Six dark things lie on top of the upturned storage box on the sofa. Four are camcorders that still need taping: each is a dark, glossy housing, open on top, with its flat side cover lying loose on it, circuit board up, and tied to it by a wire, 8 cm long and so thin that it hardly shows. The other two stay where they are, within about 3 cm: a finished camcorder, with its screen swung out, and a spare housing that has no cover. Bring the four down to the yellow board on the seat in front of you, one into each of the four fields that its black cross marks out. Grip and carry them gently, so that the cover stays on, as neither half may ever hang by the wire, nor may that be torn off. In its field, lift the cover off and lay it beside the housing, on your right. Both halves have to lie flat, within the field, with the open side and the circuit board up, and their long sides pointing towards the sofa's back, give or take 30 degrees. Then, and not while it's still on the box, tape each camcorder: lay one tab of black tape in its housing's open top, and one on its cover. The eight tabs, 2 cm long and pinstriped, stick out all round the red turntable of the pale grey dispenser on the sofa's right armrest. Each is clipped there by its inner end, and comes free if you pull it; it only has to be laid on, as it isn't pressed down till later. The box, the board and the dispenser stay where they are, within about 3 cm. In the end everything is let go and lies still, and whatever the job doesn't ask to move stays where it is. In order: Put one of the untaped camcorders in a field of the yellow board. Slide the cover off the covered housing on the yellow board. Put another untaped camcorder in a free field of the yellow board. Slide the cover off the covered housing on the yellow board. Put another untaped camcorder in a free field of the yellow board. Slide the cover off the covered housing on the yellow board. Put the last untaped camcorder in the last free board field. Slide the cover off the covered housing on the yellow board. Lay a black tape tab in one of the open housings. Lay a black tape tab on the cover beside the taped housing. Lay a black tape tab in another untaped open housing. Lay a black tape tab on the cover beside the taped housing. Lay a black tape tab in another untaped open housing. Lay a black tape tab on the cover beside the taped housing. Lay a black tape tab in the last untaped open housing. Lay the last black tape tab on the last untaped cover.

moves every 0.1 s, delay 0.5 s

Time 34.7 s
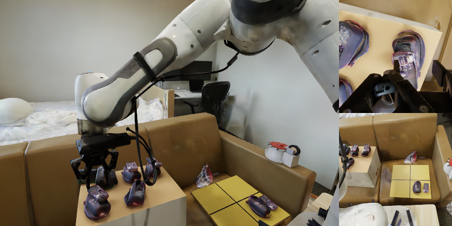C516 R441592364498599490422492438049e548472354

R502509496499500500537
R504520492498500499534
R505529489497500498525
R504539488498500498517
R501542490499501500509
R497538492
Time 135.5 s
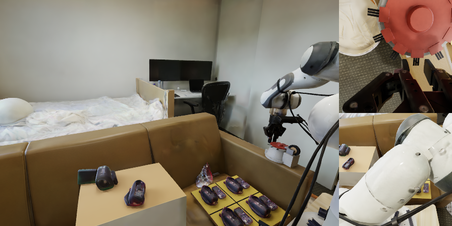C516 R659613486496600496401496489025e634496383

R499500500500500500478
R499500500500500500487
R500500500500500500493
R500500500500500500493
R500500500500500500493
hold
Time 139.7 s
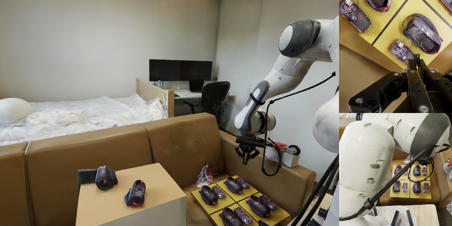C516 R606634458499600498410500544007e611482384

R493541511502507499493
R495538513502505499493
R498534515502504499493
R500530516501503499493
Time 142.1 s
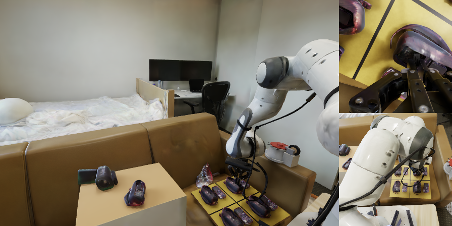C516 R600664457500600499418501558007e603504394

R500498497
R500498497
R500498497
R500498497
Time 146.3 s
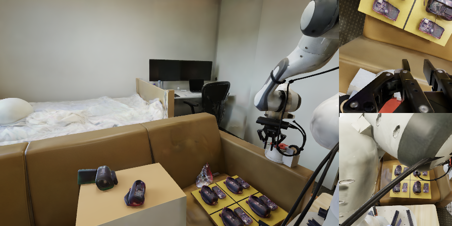C516 R639606455497600496427500568024e618466370

R514513511
R511516512
R508518512
R507516513
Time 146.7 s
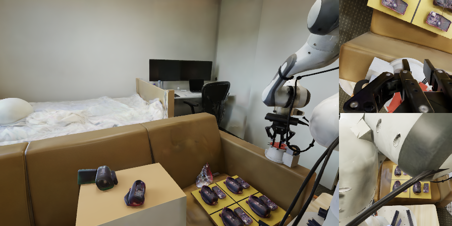C516 R646603455496600496428500569024e621465368

R507516514
R507515515
R507516515
R508516515
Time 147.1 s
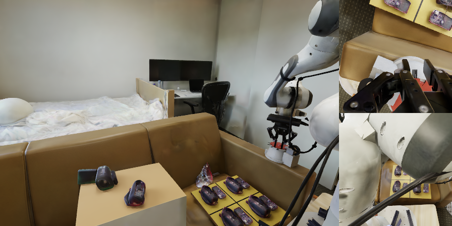C516 R648605454496600495428500569024e622466369

R508514515502502499500
R508511516503501498500
R508509516503501498500
R508508515503501498500
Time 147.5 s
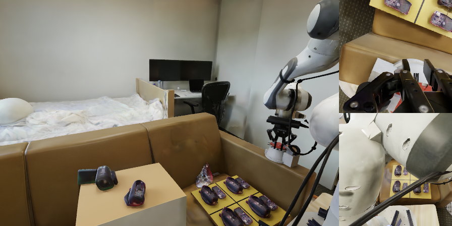C516 R647608454495600494428501569024e623468370

R507507514502501498500
R507507514
R506507512
R504506509
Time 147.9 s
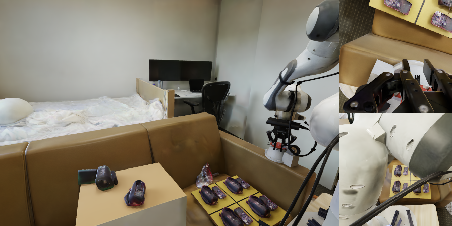C516 R648609454495600494428500569024e623469371

R501504506
R500501503
hold
R499498499
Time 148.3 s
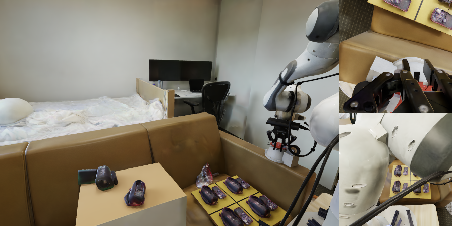C516 R649610457496600496428500569024e623470372

R500498498
R500498497
R499498497
R499498498
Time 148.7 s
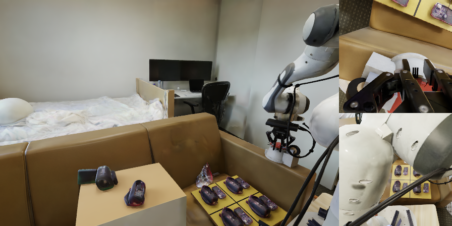C516 R650612458497600496428500569024e623472374

R499498498
R499498498
R499498498
R499498498
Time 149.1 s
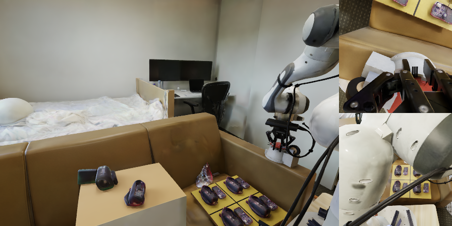C516 R650611458497600496428500570024e623472374

R499498498
R499498498
R499498498
R499498497
R499499497
R499499497
R499500498
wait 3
R500500500500500501476
R500499500500500500476
R500499500500500500480
R500499500500500500489
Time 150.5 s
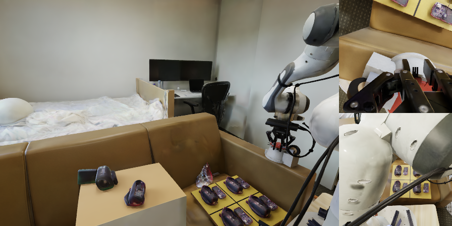C516 R649611458497600496428500570024e623471373

R500500500500500501493
R500500500500500501493
R500500500500500500493
R494499495
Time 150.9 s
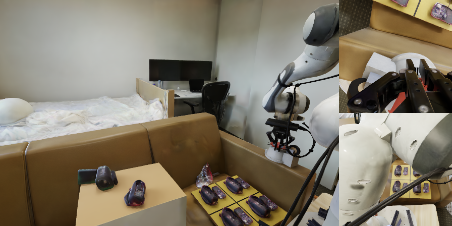C516 R649611458497600496428500570007e623471373

R488499490
R480493493
R474487499
R467493508
R462503513
R466510512
R469521513
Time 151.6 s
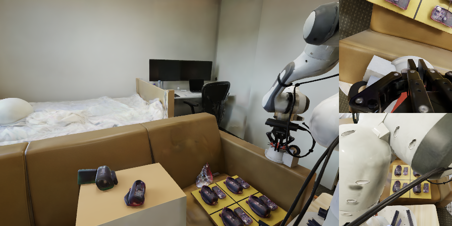C516 R647611456496600495428501570007e622470373

R472530515502501498493
R473538518503501498493
R481535517503500498493
R483539518503500498493
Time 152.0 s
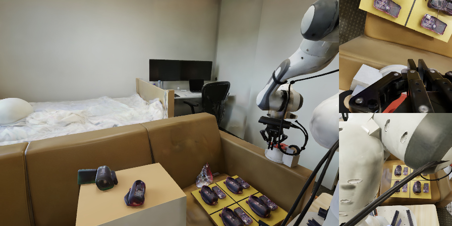C516 R636609458496600495428500569007e619469372

R484541521503500498493
R483545524503500497493
R487539522503500497493
R488542522503500497493
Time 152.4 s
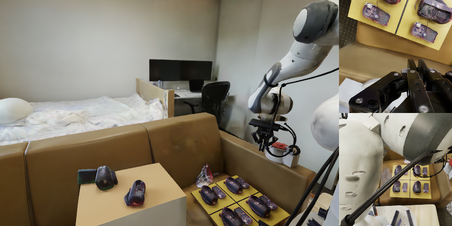C516 R626615459496600495428500570007e615471376

R489545522503500496493
R489550522503500496493
R493543520503499496493
R492546520503499496493
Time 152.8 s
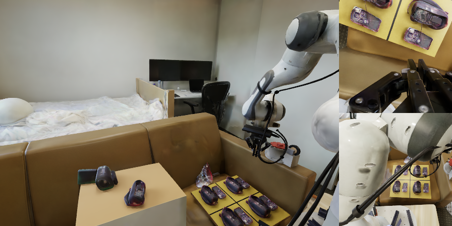C516 R619624461495600495429500570007e613477380

R492548520503499496493
R490552521504499496493
R494544519503499496493
R494547518503499496493
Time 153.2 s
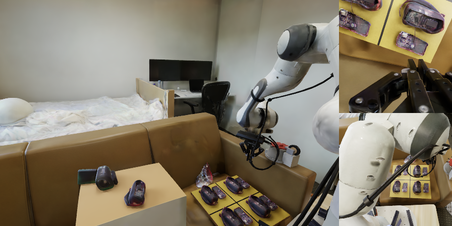C516 R613635464496600496429500570007e611485386

R496549518503499497493
R496550518504499497493
R498546516504499497493
R500543514503499496493
